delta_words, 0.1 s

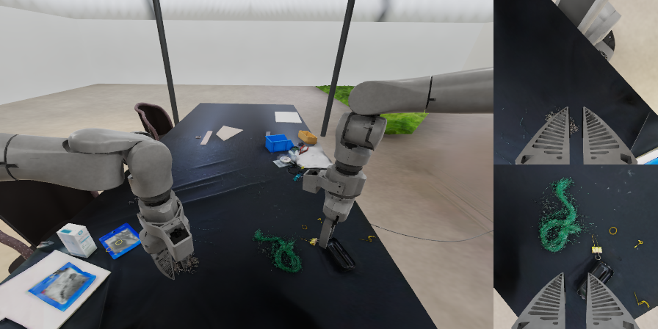R 239 481 404, 0 100 -1, 61 0 79, 39. L -176 496 313, 0 100 0, -73 0 -68, 22. Base. Camera 589, 0 50 87, 100 -1 0

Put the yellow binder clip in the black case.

R right 0 tipaway 0 open 1 L right 0 close 1 B510501501
